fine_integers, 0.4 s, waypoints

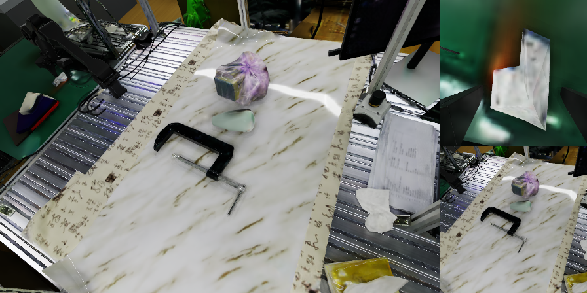R 452 115 -25, -17 27 -95, 88 47 -3, 86. Camera -968 161 686, 48 -28 -83, -71 -68 -18
45224,11525,-2493,-14663,-24330,-2054,8600

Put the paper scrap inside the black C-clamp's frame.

45210,11491,-2527,-14663,-24330,-2054,7017
